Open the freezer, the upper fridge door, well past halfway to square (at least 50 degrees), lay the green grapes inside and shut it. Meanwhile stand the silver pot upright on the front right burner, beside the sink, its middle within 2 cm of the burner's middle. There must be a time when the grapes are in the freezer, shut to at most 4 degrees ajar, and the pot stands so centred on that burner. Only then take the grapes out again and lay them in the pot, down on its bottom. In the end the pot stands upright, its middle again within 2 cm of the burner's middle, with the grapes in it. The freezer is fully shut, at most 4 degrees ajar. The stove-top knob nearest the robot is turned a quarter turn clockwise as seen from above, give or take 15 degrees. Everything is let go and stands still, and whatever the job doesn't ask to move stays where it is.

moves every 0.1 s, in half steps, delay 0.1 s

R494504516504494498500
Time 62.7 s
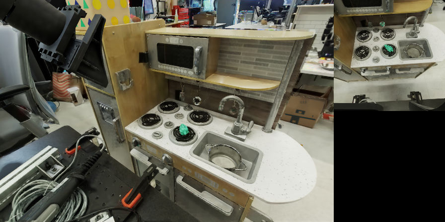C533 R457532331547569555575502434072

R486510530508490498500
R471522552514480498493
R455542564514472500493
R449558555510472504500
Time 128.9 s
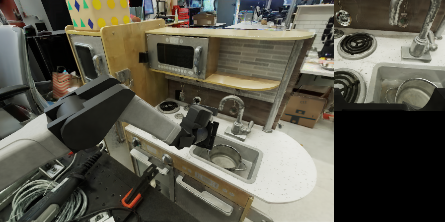C533 R531618373550550570583496444049

R504500496
hold
hold
hold
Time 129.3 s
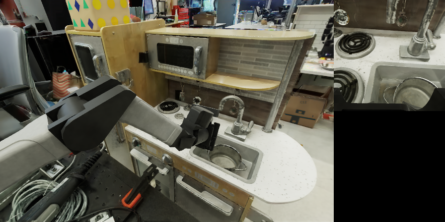C533 R532618372551550570582496444049

hold
R514510506498504496491
R528520510496508492491
R538534510492512490481
R536542508488514490490
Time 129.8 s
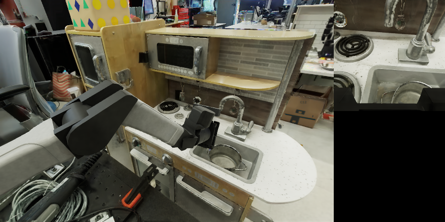C533 R537621374554549569581493442026

R530538506488514490492
R520532504492510490505
R512524508494508492500
R504522510496504496500
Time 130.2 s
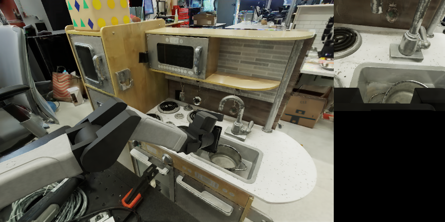C533 R541626373558549565578488439025

R498520510
R494520510
R494520510
R492520510
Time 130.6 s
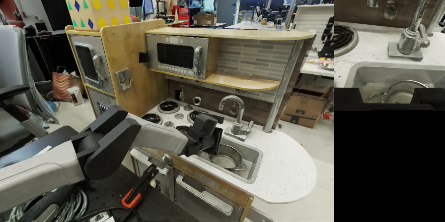C533 R543628374559548564578487438025

R490524508
R488530506
R486530504
R484530504494502502500
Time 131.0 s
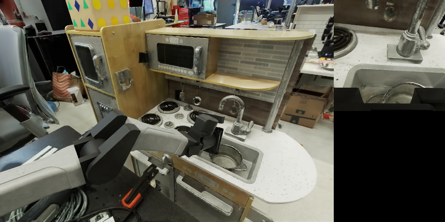C533 R544628374560547565577487438025

R482530502494502504500
R482530502494502504500
R480530500494502504500
R480530502494502504500
